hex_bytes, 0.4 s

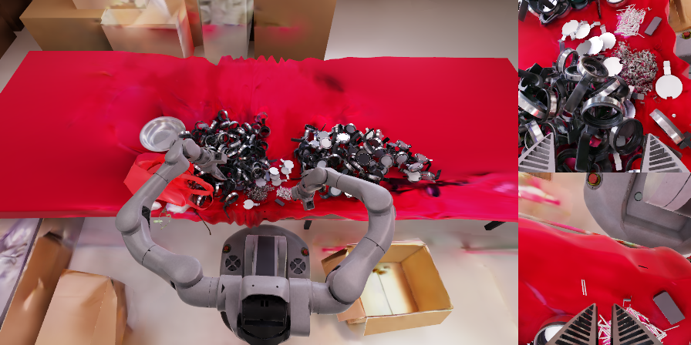R 195 1373 697, -6 97 25, -97 0 -25, 14. L -175 1210 780, 37 89 28, -5 32 -95, 92. Camera 1425, 0 85 53, 100 0 0

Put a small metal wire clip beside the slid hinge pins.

7C28B87F28337FB886DDE8008008008008008003AE
